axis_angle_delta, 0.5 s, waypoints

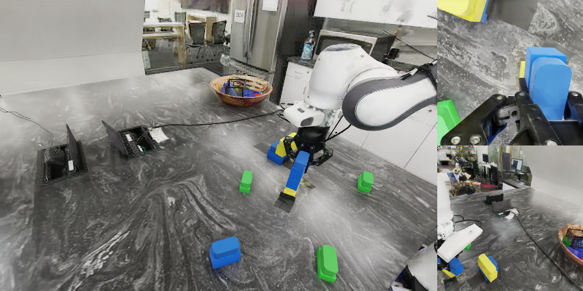R 431 14 75, 0 -2 -100, -100 -7 0, 32. Camera 385 574 497, 43 -69 -58, -83 -55 4

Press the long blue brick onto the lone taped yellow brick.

position: -0.1 -0.1 -1.6; rotation: -0.98 -0.16 -0.14 2.8; gripper: 0.0
